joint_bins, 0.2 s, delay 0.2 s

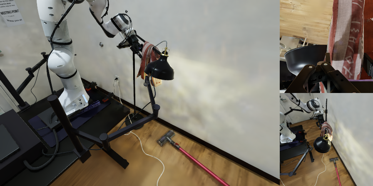R joints -40 7 38 -129 -62 110 116, 483 -205 225, -10 -77 -63, 98 3 -19, 57. Camera -330 -782 710, 61 45 -65, 60 -80 0

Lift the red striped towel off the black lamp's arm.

128 128 128 128 127 127 129 38
